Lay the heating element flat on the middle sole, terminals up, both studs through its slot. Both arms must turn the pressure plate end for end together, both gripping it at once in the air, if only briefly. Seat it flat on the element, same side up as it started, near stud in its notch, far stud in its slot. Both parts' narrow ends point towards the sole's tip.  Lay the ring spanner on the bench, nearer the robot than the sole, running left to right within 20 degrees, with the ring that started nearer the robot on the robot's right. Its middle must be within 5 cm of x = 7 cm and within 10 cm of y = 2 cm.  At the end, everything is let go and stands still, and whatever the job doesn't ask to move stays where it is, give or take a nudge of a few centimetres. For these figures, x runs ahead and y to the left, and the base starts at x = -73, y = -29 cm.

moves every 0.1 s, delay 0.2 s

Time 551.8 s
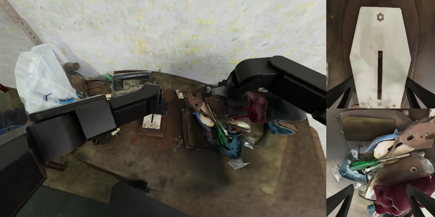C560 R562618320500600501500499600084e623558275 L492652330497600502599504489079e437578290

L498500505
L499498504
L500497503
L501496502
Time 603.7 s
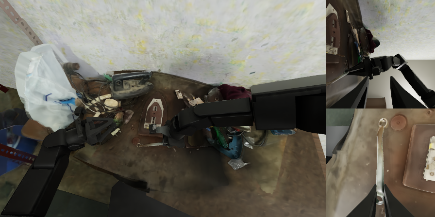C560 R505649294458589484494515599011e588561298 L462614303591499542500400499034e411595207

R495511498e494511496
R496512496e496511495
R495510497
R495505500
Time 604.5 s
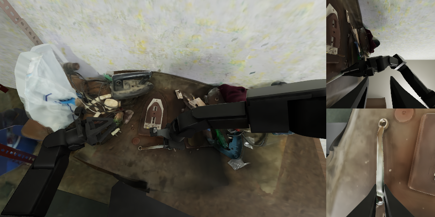C560 R506654292460590482493517598011e586564297 L462614303591499542500400499034e411595207

R500503498
R501503498
R501503498
R501503498
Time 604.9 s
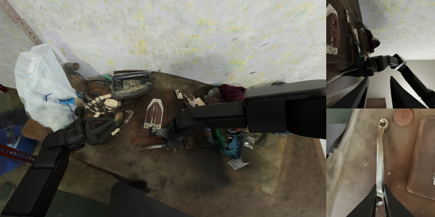C560 R504654293459589481492517598011e585564297 L462614303591499542500400499034e411595207

R501502499
R501502499
R501502499
hold
hold
hold
R501502499
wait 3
R501501500500500500522
R500500500500500500522
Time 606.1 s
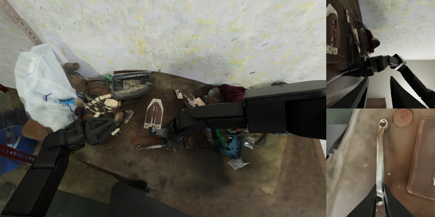C560 R504654293459589481493517598011e585565297 L462614303591499542500400499034e411595207

R501494501500499500514
R502488504
R506480505
R509472505
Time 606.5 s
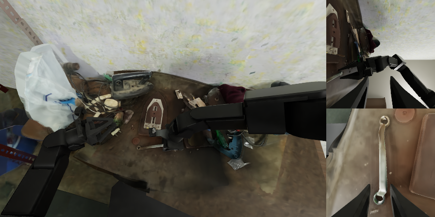C560 R505656292460590481493518598031e586565297 L462614303591499542500400499034e411595207

R515465505
R516460502
R518455498
R520452496
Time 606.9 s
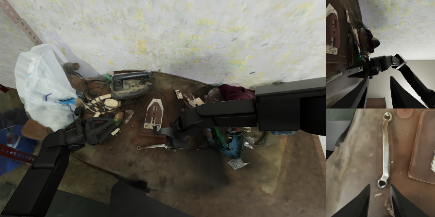C560 R510649292461590480493518598031e592560297 L462614303591499542500400499034e411595207

R521451495e539476489
R520451495e538476486
R509466496500500503500
R500480498501499503500
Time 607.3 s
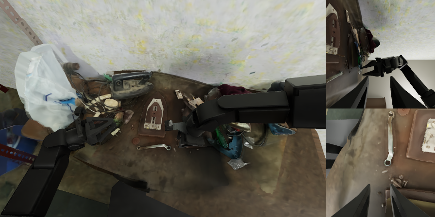C560 R520635290462590481494518598031e605552294 L462614303591499542500400499034e411595207

R495489500
R496490500
R496491501
R496491501
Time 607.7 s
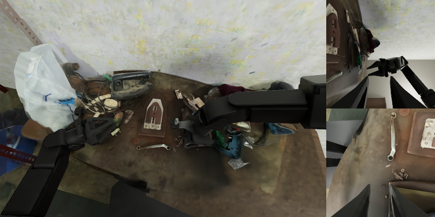C560 R523630289461590481494518598031e610550292 L462614303591499542500400499034e411595207

R497492502
R498495502
R499498500
hold
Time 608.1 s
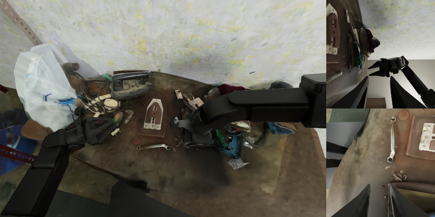C560 R522628290460590481493517598031e610549292 L462614303591499542500400499034e411595207

hold
hold
hold
hold
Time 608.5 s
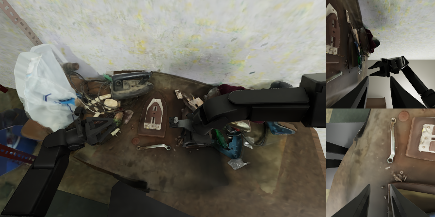C560 R522628289460589481493517598031e610549292 L462614303591499542500400499034e411595207

hold
hold
hold
hold
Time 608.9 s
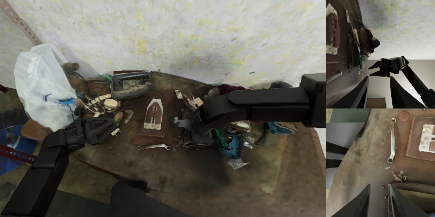C560 R522628289460589481493517598031e610549292 L462614303591499542500400499034e411595207

hold
hold
hold
hold
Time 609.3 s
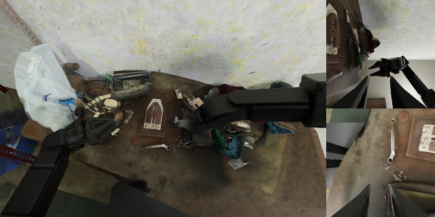C560 R522628289460589481493517598031e610549292 L462614303591499542500400499034e411595207

done
